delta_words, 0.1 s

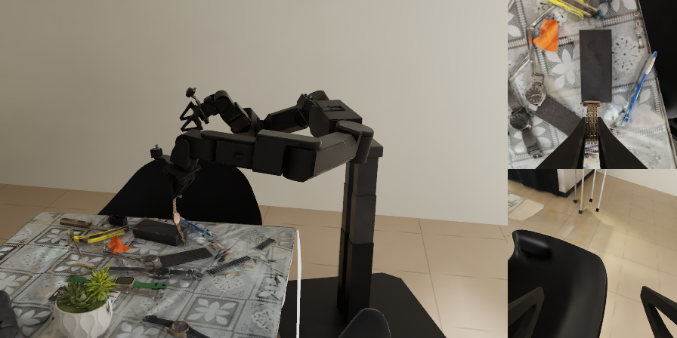R -265 620 2199, -86 51 -5, -14 -14 98, 99. L -224 659 1601, -29 95 14, 43 0 90, 12. Base. Camera 819, 0 34 94, 100 0 0

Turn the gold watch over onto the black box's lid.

R right 0 L left 17 down 12 away 8 tipnear 1 tipright 2 close 6 B500500500
